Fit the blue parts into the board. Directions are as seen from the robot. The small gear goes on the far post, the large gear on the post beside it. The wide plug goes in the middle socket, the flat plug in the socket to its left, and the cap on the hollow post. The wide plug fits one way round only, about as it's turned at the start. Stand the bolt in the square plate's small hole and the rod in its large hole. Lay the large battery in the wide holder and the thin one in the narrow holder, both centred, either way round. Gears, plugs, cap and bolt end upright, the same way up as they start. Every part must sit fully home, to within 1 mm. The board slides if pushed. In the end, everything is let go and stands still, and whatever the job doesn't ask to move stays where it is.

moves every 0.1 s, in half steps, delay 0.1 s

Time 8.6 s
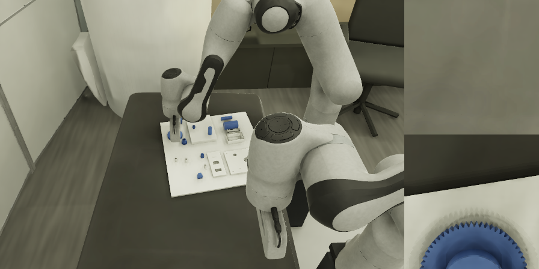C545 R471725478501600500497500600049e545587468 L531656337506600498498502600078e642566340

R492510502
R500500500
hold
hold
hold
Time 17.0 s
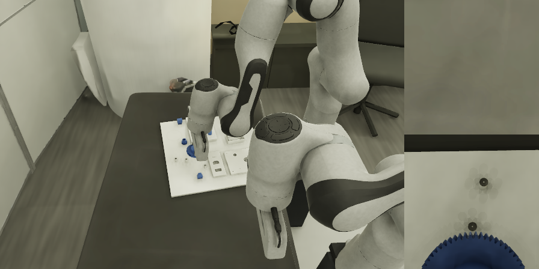C545 R491713445487599498483499599033e562573456 L531656337506600498498502600078e642566340

R467528495
R474532495
R480532497
R485524498
R487520500
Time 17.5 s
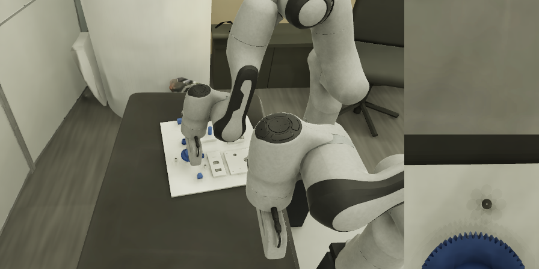C545 R486717444488599499483499599033e557577455 L531656337506600498498502600078e642566340

R489518499
R491516498
R493514498
R493512498
R491512498
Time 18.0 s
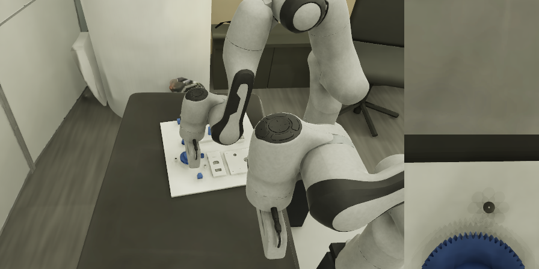C545 R485721444489599499483499599033e554579454 L531656337506600498498502600078e642566340

R491508498
R489508499
R489510499
R487510500
R487512500
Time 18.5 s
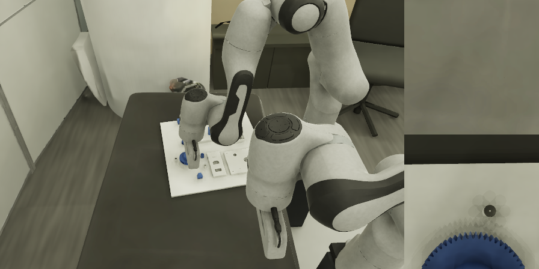C545 R484721443489599499483499598033e553580454 L531656337506600498498502600078e642566340

R487512500
R489512499
R491510498
R493506498
R494504500
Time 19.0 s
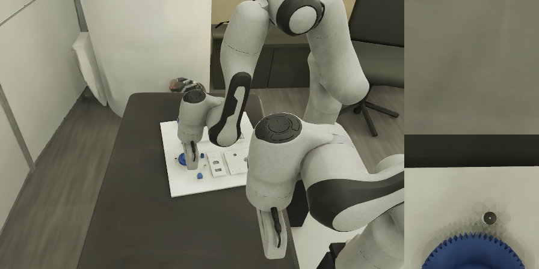C545 R483723443489599499483499599033e552581454 L531656337506600498498502600078e642566340

R494500500
R496500499
hold
hold
R498498499
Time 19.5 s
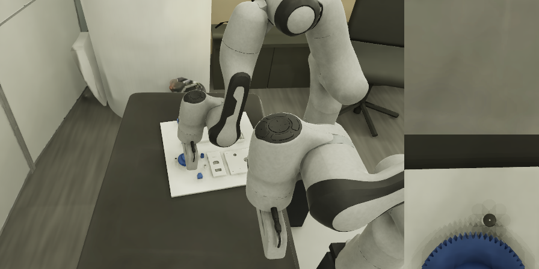C545 R483723443488599498483500599033e551582454 L531656337506600498498502600078e642566340

R498498499
R500500500499500498490
R502502499501500496490
R504506501502500491490
R506510500502500487490
R506512500502500487490
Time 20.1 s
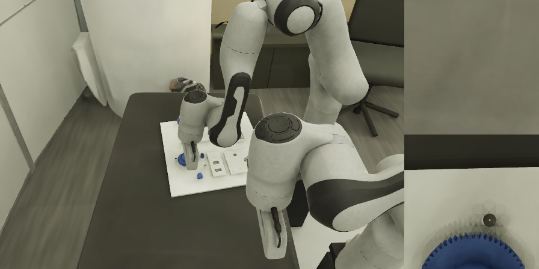C545 R483723443488599498484500599033e551582455 L531656337506600498498502600078e642566340

R509514502502500485490
R509514502502500487490
R509512502501500489490
R509510502502500491490
R509510502502500491490
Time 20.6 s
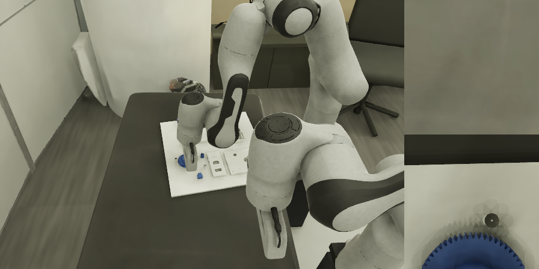C545 R483725443491600498483500599033e550583454 L531656337506600498498502600078e642566340

R509508502502500491490
R509510502502500491490
R509510502502500491490
R509510502502500491490
R509510502502500491490
R509510502502500491490
R509508502502500493490
R509508502
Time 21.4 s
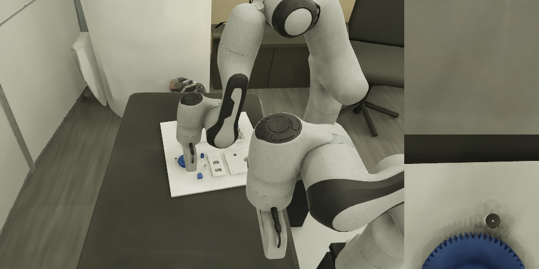C545 R483725443492600498483500599033e550583454 L531656337506600498498502600078e642566340

R509508502
R509508502
R509508502
R509508502
R507504502501500498514
R504498501501500498512
R502486501501500498511
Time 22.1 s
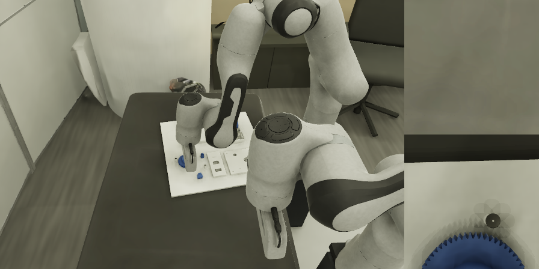C545 R483726443494600499484500599039e550583454 L531656337506600498498502600078e642566340

R501470502
R500444508
R502418514500502500500
R504404541499506498500
R508400564501508498500
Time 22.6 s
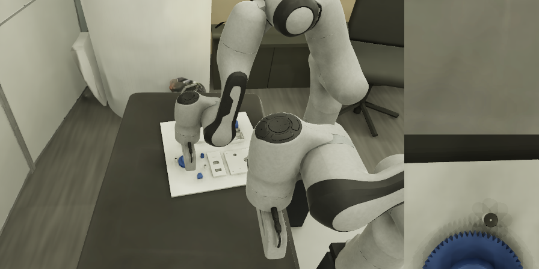C545 R483723444496600499484500599044e551582455 L531656337506600498498502600078e642566340

R513408580501508498500
R520432588501508498500
R524452583499508498500
R527466569500508500500
R525474557
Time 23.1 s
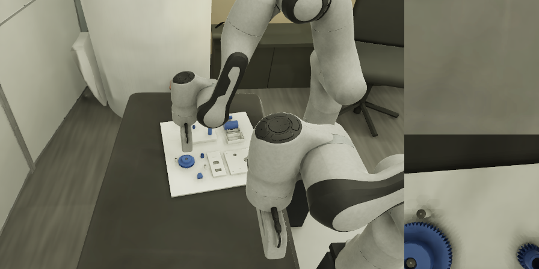C545 R482713457499600500489500599044e557576460 L531656337506600498498502600078e642566340

R522474539
R520474532500504500500
R518474526
R518476526
R516476527498504501500
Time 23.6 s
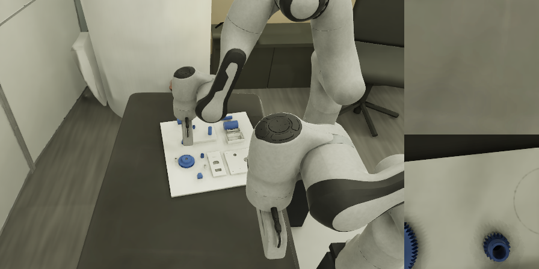C545 R483714464500600500492500600044e557576462 L531656337506600498498502600078e642566340

R516478527
R516478527
R515478523500502500500
R515478516
R514478511
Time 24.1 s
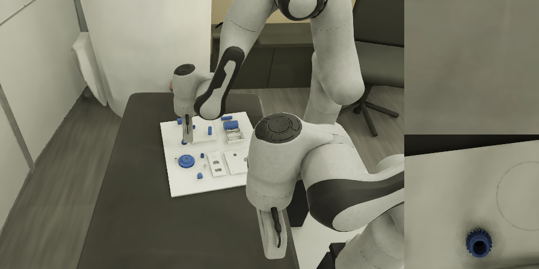C545 R484714468501600500493500600044e557576464 L531656337506600498498502600078e642566340

R512478507
R510478507
R510478507
R510478507
R512478507
R512480505
R511484501
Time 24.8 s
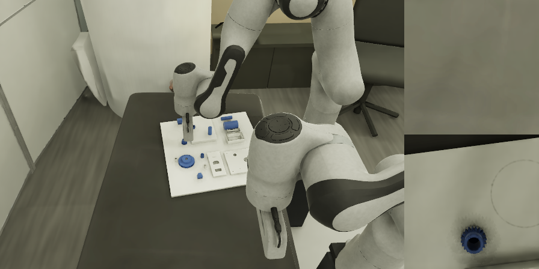C545 R484713469501600500494500600044e558575464 L531656337506600498498502600078e642566340

R506490500
hold
hold
R498506501
R496506501
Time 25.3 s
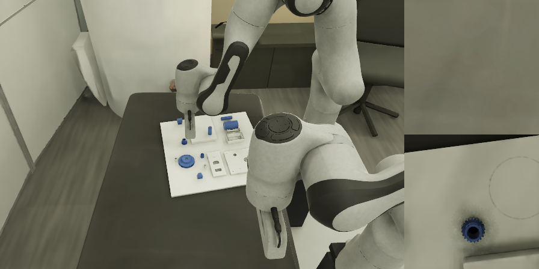C545 R486710469500600500494500600044e561573464 L531656337506600498498502600078e642566340

R496506501
R496506501
R496506501
R496506501
R496506499
R496506499
R496506499
R496506499
R496504499
R494502500
R494500500
R496500499
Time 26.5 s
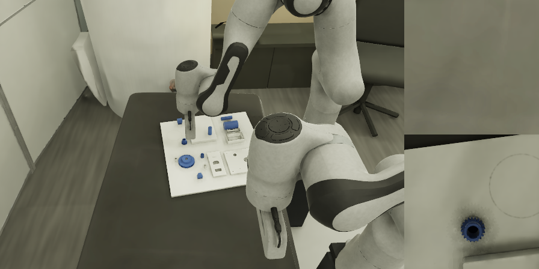C545 R486711469501600500494500600044e560574464 L531656337506600498498502600078e642566340

hold
hold
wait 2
R491514498501500502487
R480526497501500502487
R472542498
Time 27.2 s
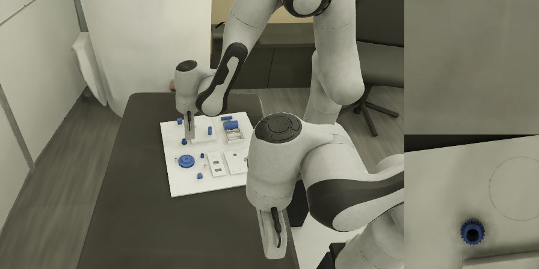C545 R485712469501600500494500600029e559574464 L531656337506600498498502600078e642566340

R470550496501502502507
R474546497
R479540498
R482532497
R484526496
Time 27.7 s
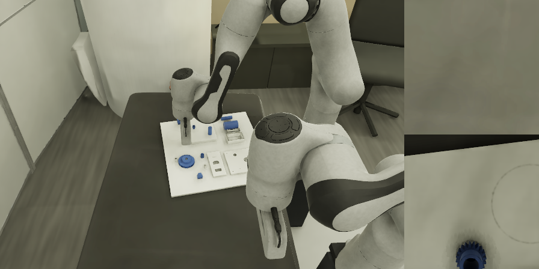C545 R481719469501600500493500600030e553579464 L531656337506600498498502600078e642566340

R486520496
R489518497
R491518497
R493516498
R493514498
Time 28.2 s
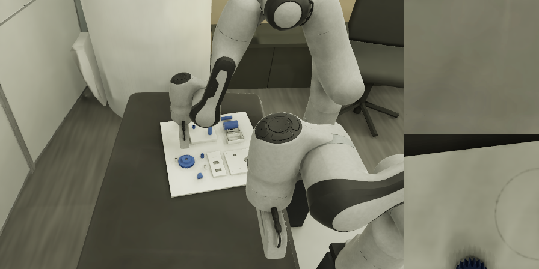C545 R480723469501600501493499600030e550582464 L531656337506600498498502600078e642566340

R493512498
R493508498
R495504497
R495500497
R495498497
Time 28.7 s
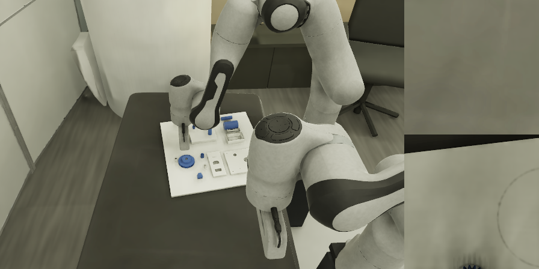C545 R480725469501600501493499600030e548584464 L531656337506600498498502600078e642566340

R495498497
R497498497
hold
hold
hold
hold
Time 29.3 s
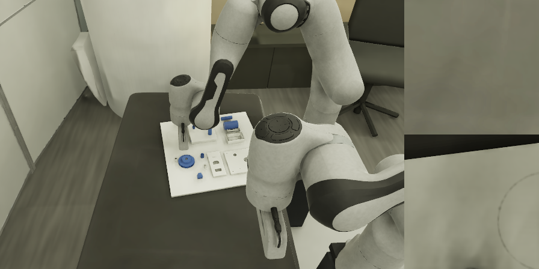C545 R479725468500600500494500600030e548584464 L531656337506600498498502600078e642566340

hold
R502500499500500500480
R502500499500500500480
R502500501500500500492
hold
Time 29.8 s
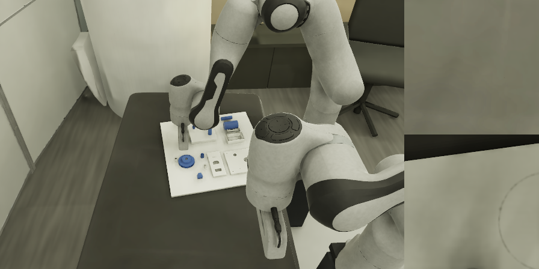C545 R479725468500600500494500600015e548584464 L531656337506600498498502600078e642566340

hold
hold
R502500499500500500506
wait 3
R502490499500500500490
R502478499
R502456491501498502490
R500432485499496504490
R498420459500492508490
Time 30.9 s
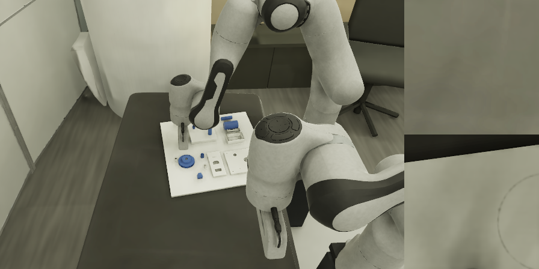C545 R479725468499600500494500600015e548584464 L531656337506600498498502600078e642566340

R502416435500492508490
R506428429500492508490
R509448424502492506490
R509466433502492506490
R506478444502492506490
